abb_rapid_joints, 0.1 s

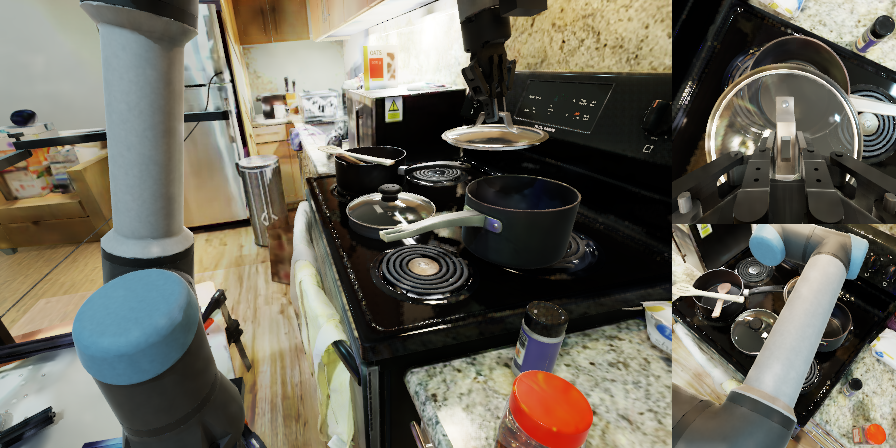R joints -163 -75 74 -92 -106 81, 568 237 306, 11 -25 -96, -91 -42 1, 16. Camera 181 -315 404, 13 89 -44, 98 -18 -8
MoveAbsJ [-163.5,-74.9,74.3,-91.6,-106.0,81.2], vmax, fine, tool0;
g_MoveTo 16.4;

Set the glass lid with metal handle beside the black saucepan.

MoveAbsJ [-163.4,-74.6,74.0,-91.9,-105.6,80.4], vmax, fine, tool0;
g_MoveTo 0.2;
